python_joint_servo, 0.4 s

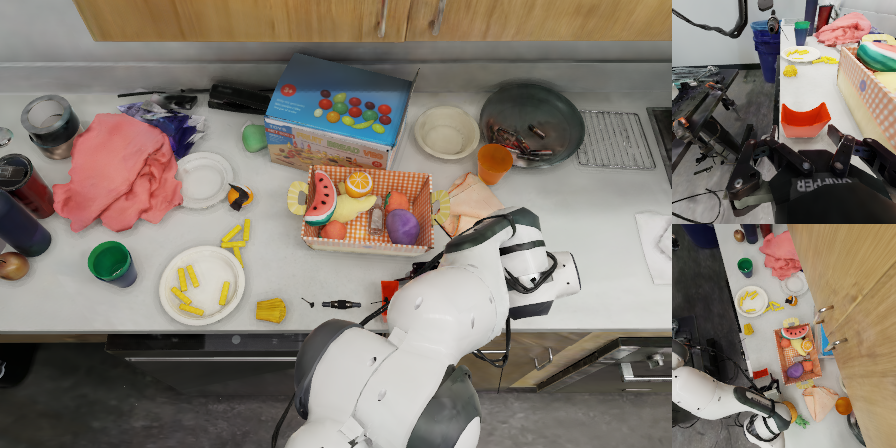R joints -14 46 -28 -95 56 82 24, 510 -163 35, -3 85 -53, 100 3 0, 88. Camera 157 -56 1073, 46 2 -89, 4 -100 0
arm.servo_j([-0.241, 0.798, -0.496, -1.661, 0.978, 1.425, 0.419])
arm.gripper.move(0.088)

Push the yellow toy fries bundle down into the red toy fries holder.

arm.servo_j([-0.234, 0.788, -0.499, -1.670, 0.976, 1.434, 0.419])
